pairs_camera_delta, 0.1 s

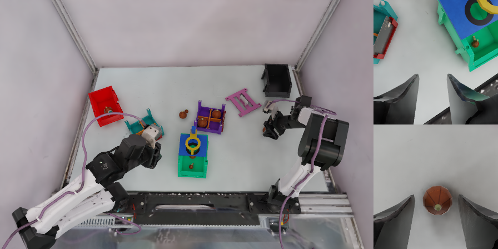R 377 21 1056, -54 6 84, 54 -74 40, 57. L -120 112 872, 47 -22 85, 83 43 -34, 35. Camera 968, -3 -50 -87

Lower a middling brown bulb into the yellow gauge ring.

R: position x=+1 y=+0 z=+1 rotation rx=-0.2 ry=+0.3 rz=+0.3 grip=+1 | L: position x=+0 y=+0 z=+0
